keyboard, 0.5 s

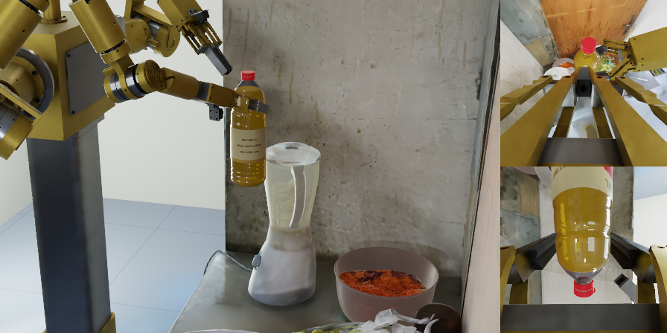R 1 500 1737, 52 38 76, -82 0 57, 74. L -62 418 1781, 57 70 -42, -57 -3 -82, 0. Camera 1060, 0 35 94, 100 0 0

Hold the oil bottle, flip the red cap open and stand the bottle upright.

R> x41 L> d5 f6 s18 i1 e5 l1
